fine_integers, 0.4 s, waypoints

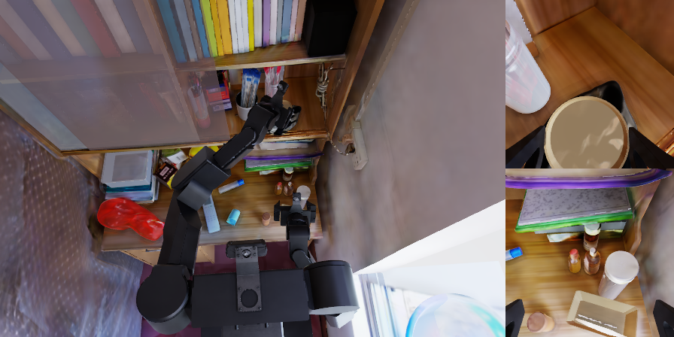R 323 -172 285, 81 -6 -59, -7 -100 1, 99. L 587 -144 515, 63 -47 -62, -61 -80 -1, 62. Camera -47 -24 1391, 43 -1 -90, -6 -100 -2
32312,-17174,28501,27629,-984,14071,9913,58658,-14354,51543,24703,-8419,11984,6151

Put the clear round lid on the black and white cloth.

32314,-17175,28514,27625,-973,14076,9998,59029,-14082,50079,24976,-8273,11630,5638
